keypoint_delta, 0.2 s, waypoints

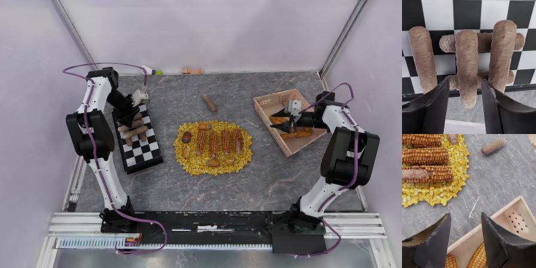R 250 810 513, -91 30 29, 20 -31 93, 37. L -334 858 551, 34 94 -1, 37 -14 -92, 36. Camera 959, -3 87 49, 100 4 0

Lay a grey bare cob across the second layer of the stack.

R500500500499501496501498504 L500450494493507526495495518
